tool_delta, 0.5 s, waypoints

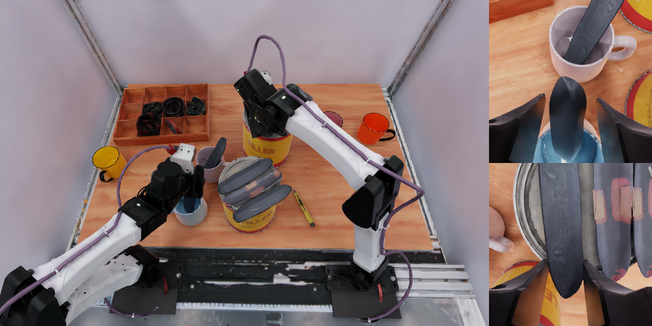R 51 636 487, -3 79 62, 96 -14 22, 36. L -166 740 385, 24 51 83, 96 -1 -28, 58. Camera 854, -1 86 51, 100 2 0

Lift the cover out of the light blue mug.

R502511498501501502464 L506500503499503502499
